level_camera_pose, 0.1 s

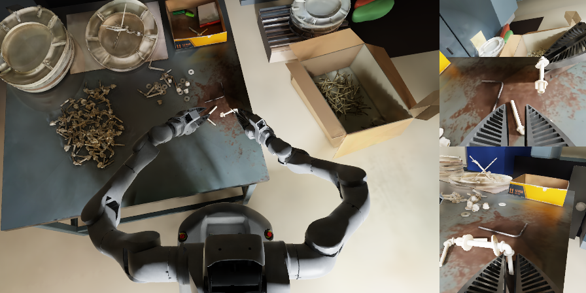R 84 1338 664, -53 39 76, 79 -9 60, 13. L -71 1291 638, 54 59 60, 52 32 -79, 24. Camera 1389, 0 94 34, 100 0 0
R521834416447539576579491560013 L482823409554559560552532421024

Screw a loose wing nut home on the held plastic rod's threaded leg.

R522835415447539575579491560015 L485827414551563559563520424024
